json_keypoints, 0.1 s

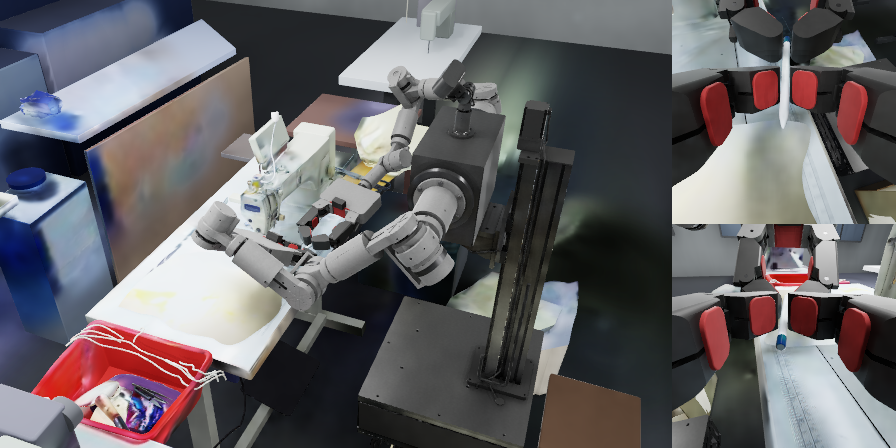R 406 110 229, 25 95 -19, 97 -26 1, 2. L 414 131 208, -22 -79 -58, -96 29 -4, 2. Camera -253 1516 1363, 31 -77 -56, -93 -37 0
{"right": {"points": [375.1, -3.5, 251.3, 394.9, 113.2, 228.6, 416.3, 107.5, 228.8]}, "left": {"points": [440.6, 224.9, 276.9, 403.5, 133.9, 207.2, 424.8, 127.4, 207.9]}}

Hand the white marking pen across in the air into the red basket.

{"right": {"points": [373.1, -8.8, 249.1, 373.4, 113.0, 226.1, 433.1, 97.2, 226.1]}, "left": {"points": [440.8, 226.9, 275.6, 404.7, 135.9, 205.6, 423.8, 130.1, 206.1]}}
